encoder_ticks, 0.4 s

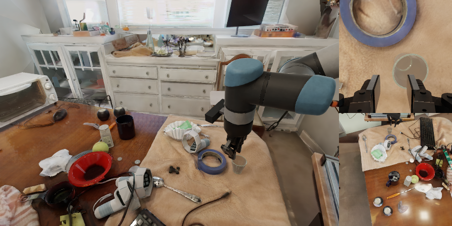R joints -183 -90 127 -123 -102 12, 401 63 123, -8 -20 -98, -25 -94 21, 28. Camera 370 510 511, 46 -72 -52, -85 -53 -1
-34,1023,3491,652,889,2189,28

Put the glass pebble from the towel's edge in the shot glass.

1,1245,3232,671,944,2094,28
